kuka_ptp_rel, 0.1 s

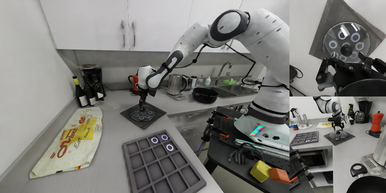R joints 0 49 11 -94 -15 144 -1, 670 124 63, 2 0 -100, -34 94 0, 88. Camera 299 654 498, 49 -74 -46, -83 -56 2

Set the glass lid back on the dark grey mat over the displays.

PTP_REL {A1 -0.32, A2 -1.42, A3 0.39, A4 -0.51, A5 0.16, A6 -0.88, A7 -0.09}
GRIP(87.5)
